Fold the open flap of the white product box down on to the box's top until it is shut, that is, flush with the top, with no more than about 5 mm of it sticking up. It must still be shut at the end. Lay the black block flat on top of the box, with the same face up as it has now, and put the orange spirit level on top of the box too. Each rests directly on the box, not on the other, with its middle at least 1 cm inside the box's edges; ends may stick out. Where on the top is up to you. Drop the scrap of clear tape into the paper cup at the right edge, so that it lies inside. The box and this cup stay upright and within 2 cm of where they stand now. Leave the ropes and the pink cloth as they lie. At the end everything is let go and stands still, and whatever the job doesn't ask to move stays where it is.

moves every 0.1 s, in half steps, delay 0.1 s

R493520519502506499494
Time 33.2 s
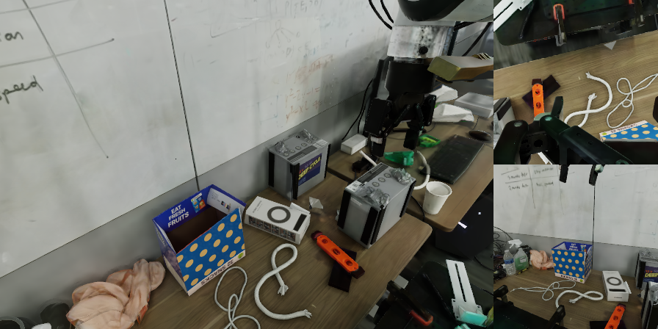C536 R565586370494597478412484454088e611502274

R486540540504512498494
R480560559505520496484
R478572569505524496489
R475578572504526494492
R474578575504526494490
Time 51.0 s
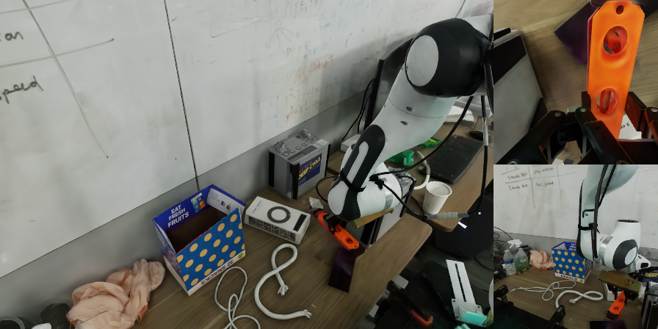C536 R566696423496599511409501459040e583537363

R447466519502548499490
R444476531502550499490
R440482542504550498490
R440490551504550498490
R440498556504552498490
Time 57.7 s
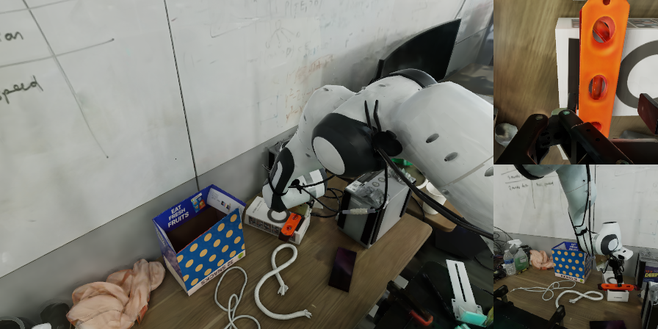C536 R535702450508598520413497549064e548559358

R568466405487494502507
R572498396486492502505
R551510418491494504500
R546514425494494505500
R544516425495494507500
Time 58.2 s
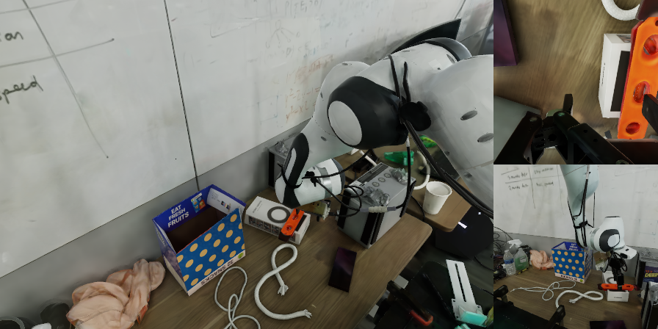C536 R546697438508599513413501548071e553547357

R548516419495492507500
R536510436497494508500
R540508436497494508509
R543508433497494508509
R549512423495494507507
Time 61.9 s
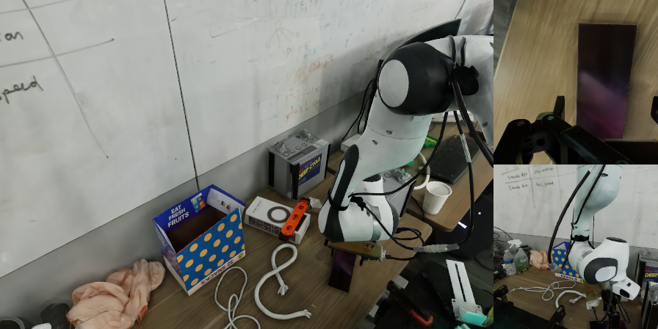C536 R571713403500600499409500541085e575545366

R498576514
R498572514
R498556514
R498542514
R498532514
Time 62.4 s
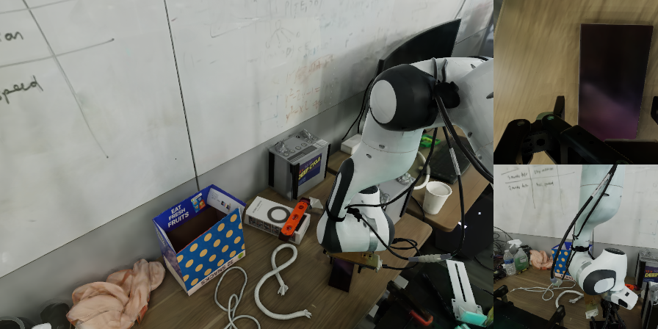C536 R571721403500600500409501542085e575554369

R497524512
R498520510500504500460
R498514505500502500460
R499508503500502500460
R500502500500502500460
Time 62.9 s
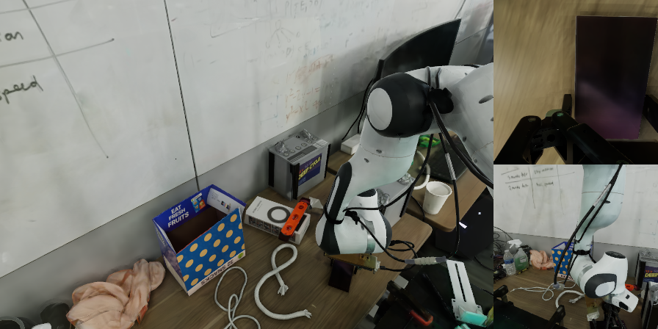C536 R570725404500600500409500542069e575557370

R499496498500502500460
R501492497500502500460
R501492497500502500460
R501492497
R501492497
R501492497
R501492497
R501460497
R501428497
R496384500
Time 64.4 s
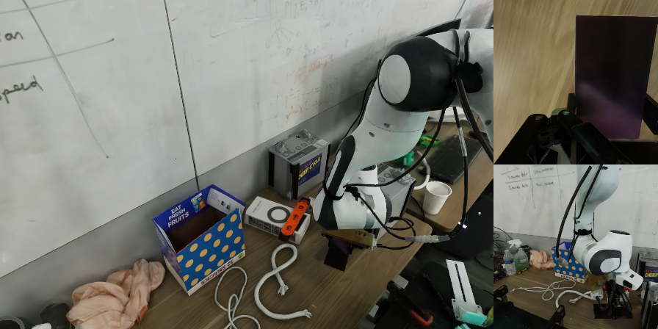C536 R565704412499600502411498546065e573541363

R421466549494518496490
R449488536494514496490
R452496543495514498490
R452500552496516497490
R442500564496518497490
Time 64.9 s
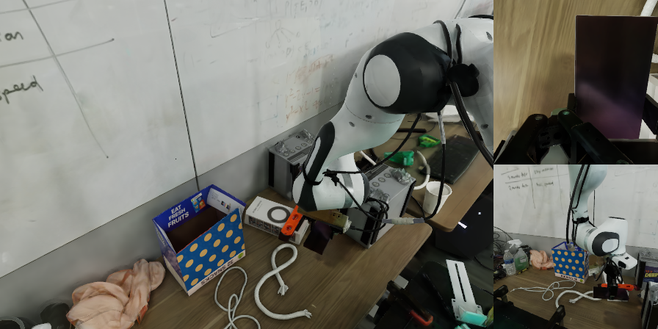C536 R552697420499600502416498554065e565538358

R449502551496514497490
R441502553496512497490
R438502556494514496490
R433500563494516496490
R446500553496512497490
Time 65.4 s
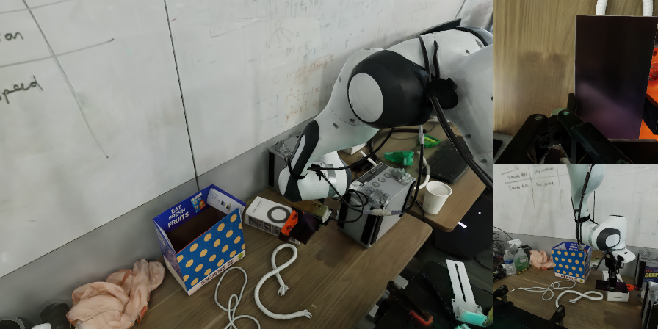C536 R542696430499600502421498562065e560542358

R441500557496512497490
R439500558496514497490
R432500566496516495490
R442500555496512497490
R438500556496512497490
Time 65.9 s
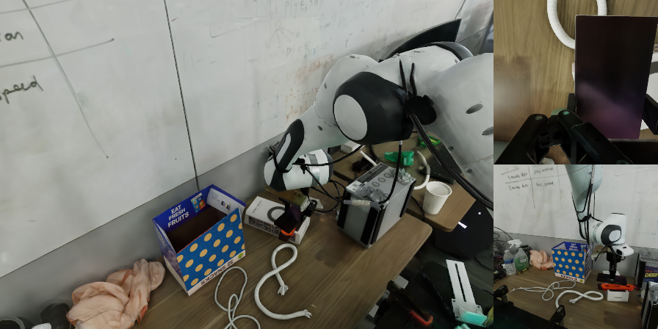C536 R532695440499600501427498568065e555549359

R436500560496514497490
R428500568496516495490
R438500556496512495490
R435504558498512496490
R432508562498514496490
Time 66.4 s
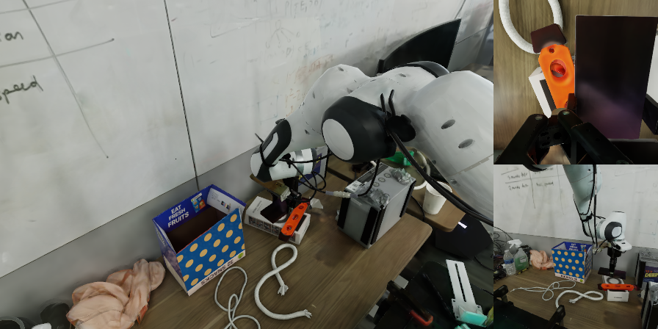C536 R522694449499600501433498574065e552557360

R432510562497514495490
R441524553497510495490
R450540544497506495490
R466538530
R476542520
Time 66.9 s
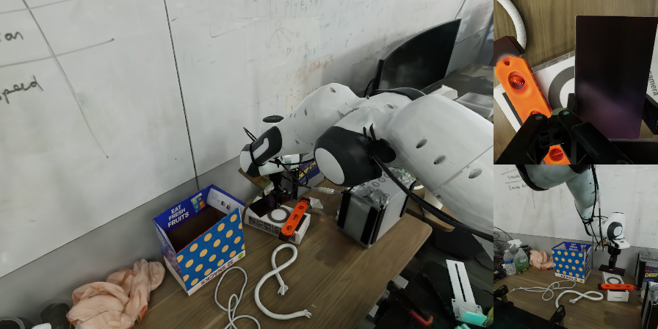C536 R512698458499600500439499580065e550571362

R485540514
R487534511
R489522510
R490518507
R489512505
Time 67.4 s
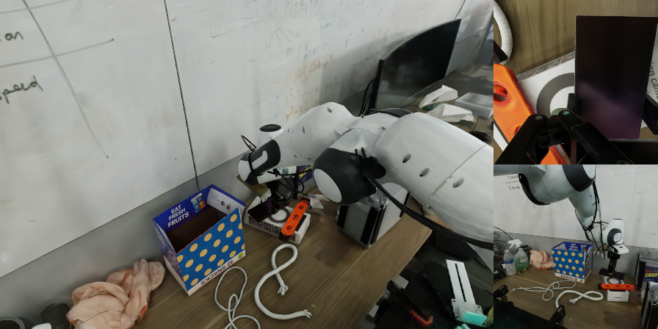C536 R512706459499600501440499580065e550580363

R489512505
R488512503
R488514503
R490514503
R490508503
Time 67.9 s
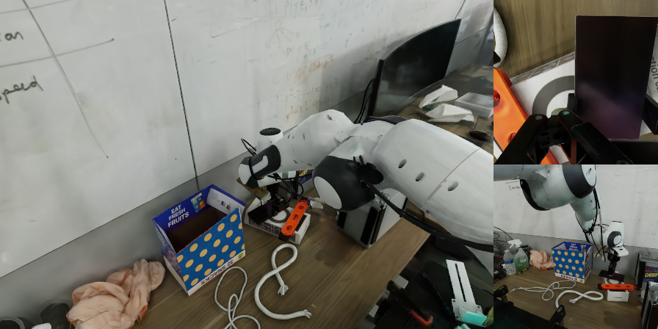C536 R512709459499600501440499580065e551583363

R490502503
R490496503
R489492501
R489492501
R490492498
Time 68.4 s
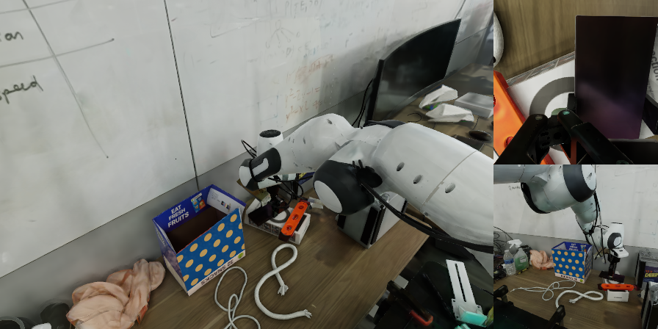C536 R512710460499600501440499580065e551585363

R492494502
R495496503
hold
hold
hold
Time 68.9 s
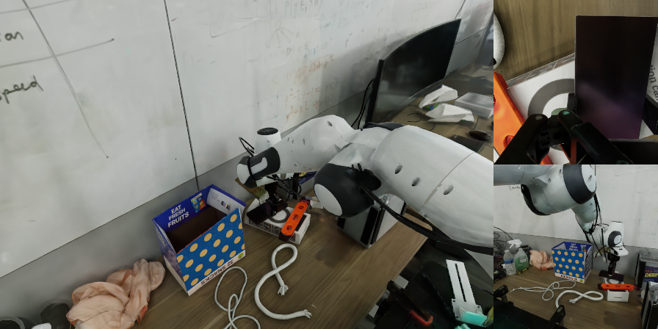C536 R510709460500600499439501579065e551587363

hold
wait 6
R499500498
R499502498
R499502498501500502524
R499502498501500502524
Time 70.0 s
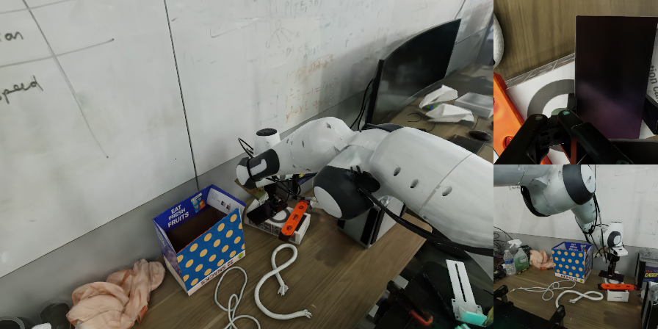C536 R510710460501600500439501579065e551587363

R499502498501500502524
R499502498501500502517
R499502498501500502508
hold
hold
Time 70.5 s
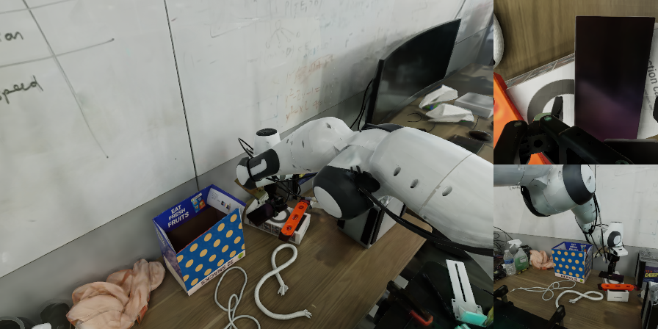C536 R510710460501600500439501579088e551587363

hold
R501502497
R500502496
R498500496
R498498496
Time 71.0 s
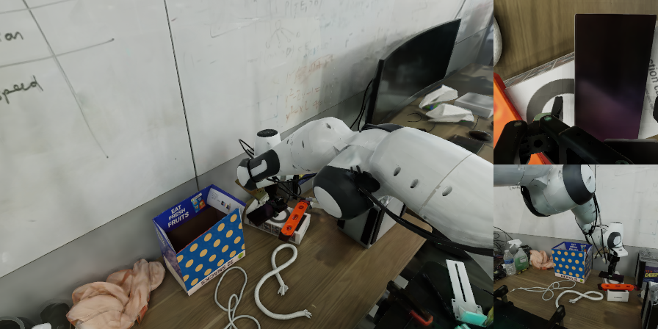C536 R511710460501600500439500580088e551587363

R498462496
R499430498
R511412499497510499500
R523408498497518499500
R532432493498534496500
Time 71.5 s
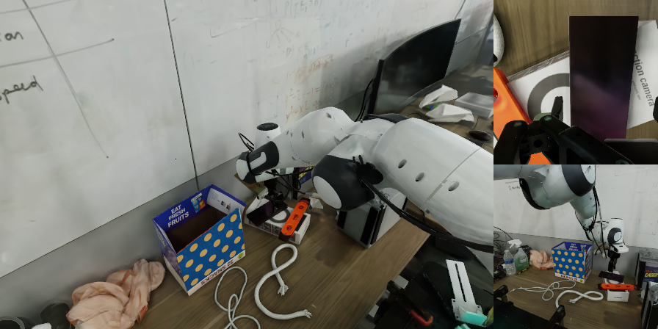C536 R510703461499600501441499581088e550581363

R540458490497546493500
R540478487496554491500
R540490490497556490500
R540494492497556490500
R542492495497558490500
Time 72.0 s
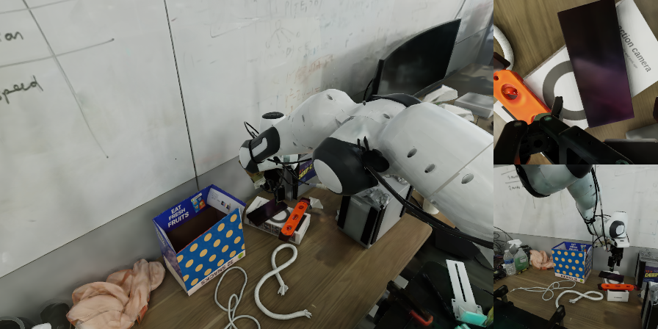C536 R515695461500600501466499594088e550572362

R541490498498558492500
R541488498497558493500
R541488498497558493500
R540488496497558493500
R539488494496558491500
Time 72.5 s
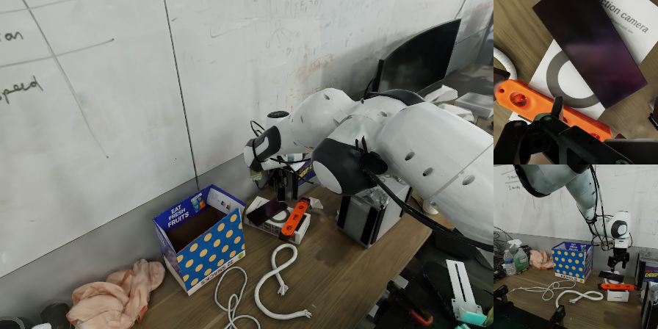C536 R522695462503600501501499600088e549571361

R537488493496558491500
R534488492497558493500
R534488492497558493500
R535490490497558493500
R534490488497558493500
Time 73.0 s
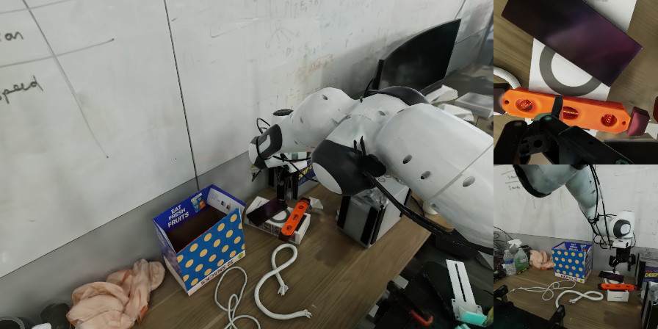C536 R528694462505600499536499593088e548570361

R533488486497558493500
R531488485497558493500
R545484474495558494500
R560482462495558494500
R569480445495550494500
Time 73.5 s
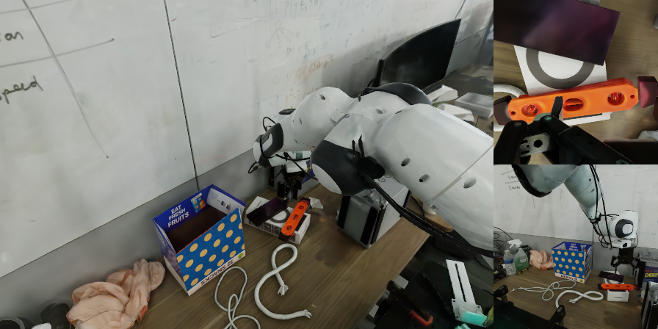C536 R535694460507600497566498575088e548568360

R573480431497544495500
R570478424498538496500
R552480437501528497500
R561484455500526496500
R573490476497524495500
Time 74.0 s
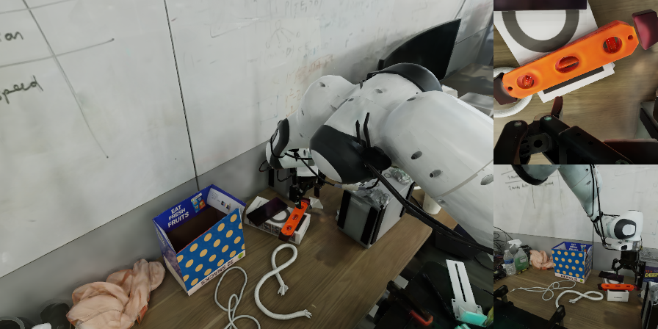C536 R547693450507599493582498557088e547560357

R571494490497522495500
R575502517497518495500
R572508539496512495500
R560508546494508496500
R562518559491506495500
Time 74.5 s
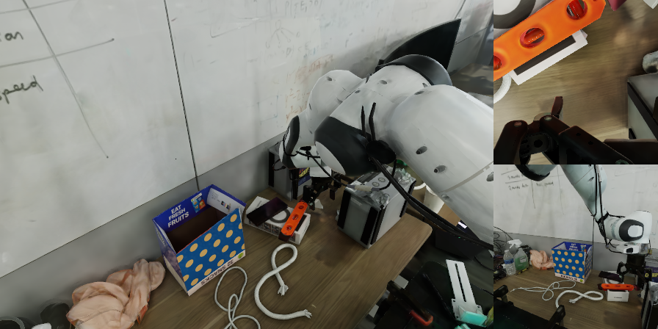C536 R560693448509599490588497548088e549558359

R563528572490504494500
R555530569492502493500
R560544569490500489500
R559552563490500489500e547618542
R546548553492500488500
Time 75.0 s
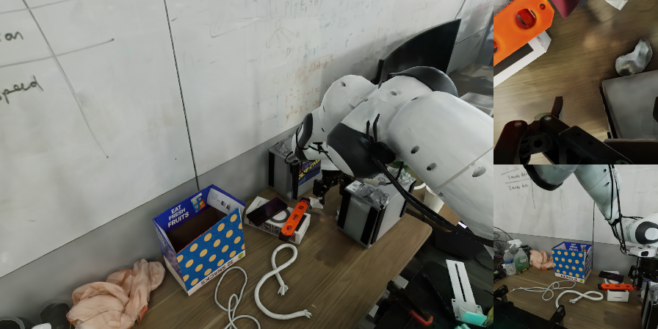C536 R570696456508599486589499545088e556565365

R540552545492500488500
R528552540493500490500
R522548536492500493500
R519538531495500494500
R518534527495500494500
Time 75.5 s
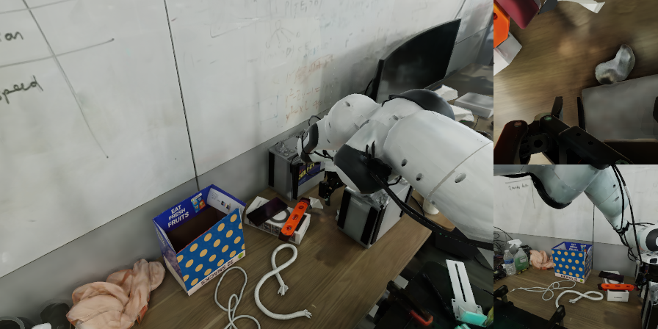C536 R577703461510598483590498544088e562577369

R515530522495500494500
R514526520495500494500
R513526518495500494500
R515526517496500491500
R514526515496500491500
